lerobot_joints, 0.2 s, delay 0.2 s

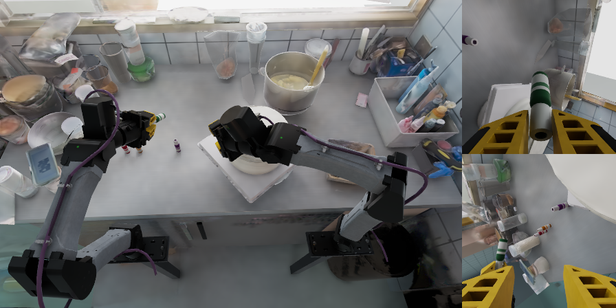R joints 63 94 91 -35 16 108, 251 60 284, 59 55 -59, -50 -33 -80, 38. L joints -5 58 62 -38 21 -82, 303 252 290, 74 -42 -52, 50 -17 85, 15. Camera -176 32 882, 52 -2 -85, -3 -100 0
{"right_j1.pos": 62.7, "right_j2.pos": 93.7, "right_j3.pos": 90.8, "right_j4.pos": -35.0, "right_j5.pos": 15.7, "right_j6.pos": 108.2, "right_grip.pos": 41, "left_j1.pos": -5.5, "left_j2.pos": 58.0, "left_j3.pos": 62.2, "left_j4.pos": -38.2, "left_j5.pos": 20.6, "left_j6.pos": -82.5, "left_grip.pos": 16}

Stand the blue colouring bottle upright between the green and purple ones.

{"right_j1.pos": 50.2, "right_j2.pos": 78.9, "right_j3.pos": 88.0, "right_j4.pos": -63.4, "right_j5.pos": 16.5, "right_j6.pos": 100.0, "right_grip.pos": 33, "left_j1.pos": 0.6, "left_j2.pos": 83.4, "left_j3.pos": 84.3, "left_j4.pos": -68.3, "left_j5.pos": 9.4, "left_j6.pos": -34.6, "left_grip.pos": 0}
